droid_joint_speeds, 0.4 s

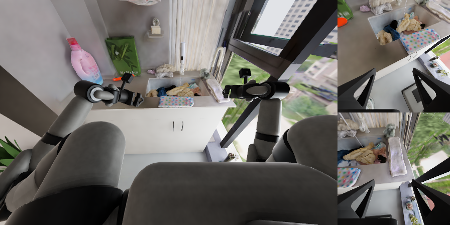R joints -1 17 23 -139 35 84 9, 557 -302 138, 81 -4 -58, -6 -100 0, 89. L joints 5 56 25 -141 66 66 -3, 517 248 127, 70 -33 -64, -42 -91 0, 89. Torso joints 584. Base. Camera 64 61 471, 70 0 -71, 0 -100 0

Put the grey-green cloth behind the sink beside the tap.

[0.00, 0.00, 0.00, 0.00, 0.00, 0.00, 0.00, 0.01, 0.00, 0.00, 0.00, 0.00, 0.00, 0.00, 0.00, 0.01, 0.000, 0.050, 0.000, 0.004]
